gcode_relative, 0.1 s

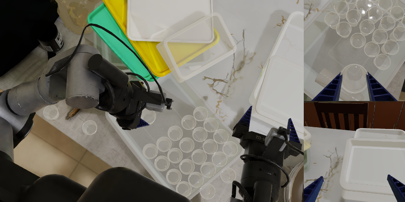R 443 -220 165, 95 14 -28, 14 -99 -1, 103. L 303 68 142, 9 -52 -85, -97 -25 5, 41. Camera 147 -19 1065, 21 10 -97, 44 -90 0

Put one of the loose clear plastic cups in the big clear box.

T2 G91 G1 X-2.9 Y-6.9 Z1.3 A1.3 B-0.5 C-2.8 S38.0
